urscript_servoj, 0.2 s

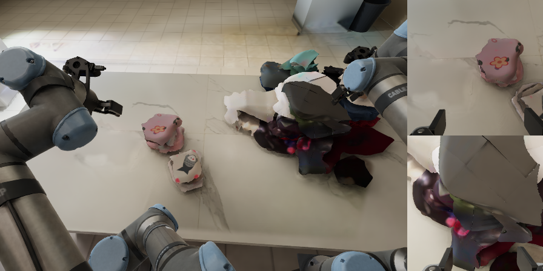R joints -83 -87 -92 -77 90 -9, 544 -417 361, 23 2 -97, 27 -96 4, 74. L joints -44 -53 -110 -85 70 42, 375 412 428, 49 1 -87, -1 -100 -2, 88. Camera -74 68 905, 62 4 -79, 6 -100 -1
servoj([-1.4431, -1.5262, -1.6096, -1.3509, 1.5636, -0.1525]) # right
rq_move(40) # right
servoj([-0.7745, -0.9238, -1.9272, -1.4783, 1.2260, 0.7414]) # left
rq_move(0) # left

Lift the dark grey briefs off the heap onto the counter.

servoj([-1.4780, -1.8803, -1.2460, -1.5184, 1.5803, -0.3616]) # right
rq_move(63) # right
